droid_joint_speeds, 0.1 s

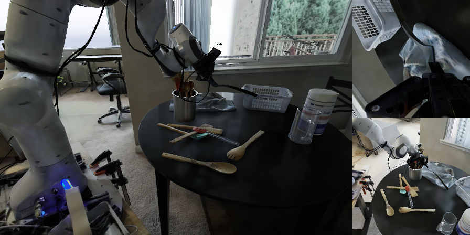R joints -12 25 10 -108 -52 173 -33, 775 10 233, 67 -9 -74, -72 17 -67, 3. Camera -4 -582 491, 59 67 -45, 74 -67 -2

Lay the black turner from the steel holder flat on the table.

[-0.01, 0.18, -0.12, 0.10, -0.14, 0.20, 0.00, 0.99]
